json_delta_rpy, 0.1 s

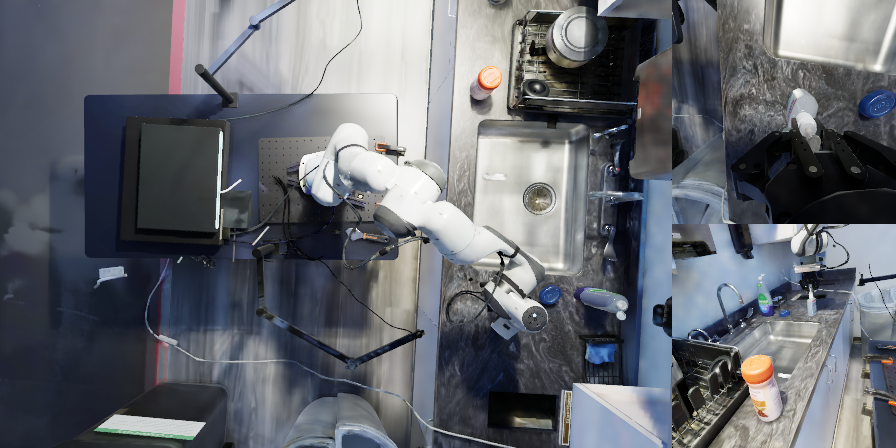R 507 -442 275, 0 0 -100, 100 4 0, 27. Camera 47 -187 2157, -4 1 -100, 100 -3 -4

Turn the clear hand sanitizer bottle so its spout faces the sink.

{"arm": {"grip": 0.00}}
